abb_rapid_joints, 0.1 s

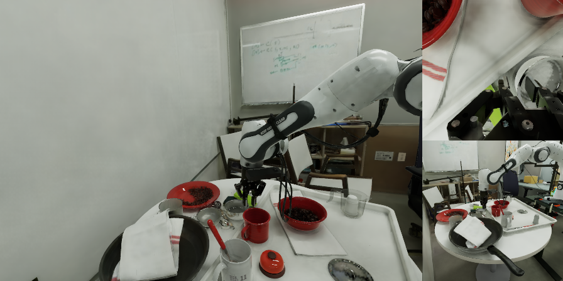R joints -12 69 -5 -60 12 129 19, 747 -174 43, 4 8 -100, 64 76 9, 28. Camera 456 480 497, 56 -79 -24, -83 -56 -7
MoveAbsJ [-11.6,69.1,-4.7,-60.0,12.5,129.1,19.5], vmax, fine, tool0;
g_MoveTo 27.7;

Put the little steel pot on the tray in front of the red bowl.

MoveAbsJ [-12.2,71.8,-4.2,-56.8,12.5,130.1,18.0], vmax, fine, tool0;
g_MoveTo 28.3;
